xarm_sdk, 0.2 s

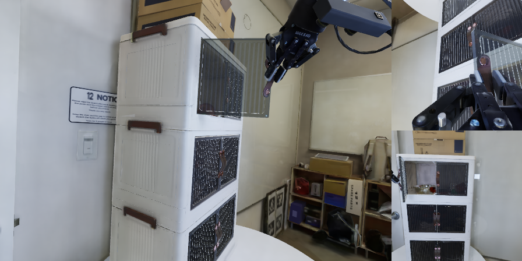R 518 83 682, 66 -23 -71, 33 95 0, 20. Camera 240 501 551, 82 -57 -3, -57 -82 6
arm.set_servo_cartesian([517.8, 82.9, 682.0, 179.8, 44.6, 160.8])
arm.set_gripper_position(193)

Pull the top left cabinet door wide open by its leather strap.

arm.set_servo_cartesian([492.2, 117.2, 682.9, 180.2, 45.0, 153.3])
arm.set_gripper_position(1)
